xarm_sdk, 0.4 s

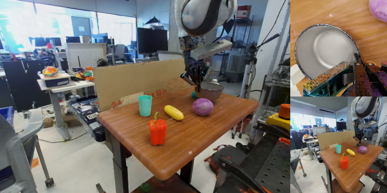R 582 -72 66, -8 -25 -96, 26 93 -26, 3. Camera 243 435 238, 77 -55 -34, -58 -81 0
arm.set_servo_cartesian([581.9, -72.3, 65.6, -164.7, -0.5, 164.4])
arm.set_gripper_position(33)

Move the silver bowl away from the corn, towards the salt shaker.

arm.set_servo_cartesian([535.3, -109.3, 48.8, -164.7, -0.4, 164.9])
arm.set_gripper_position(0)
